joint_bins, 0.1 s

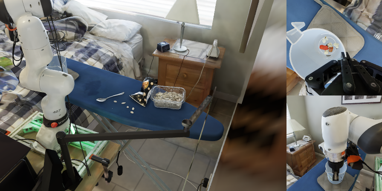R joints 9 -3 41 -137 -10 130 32, 326 338 96, 7 -15 -99, -41 90 -17, 4. Camera -690 -792 914, 72 32 -61, 41 -91 0

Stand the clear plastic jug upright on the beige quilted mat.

128 129 128 128 127 129 129 0
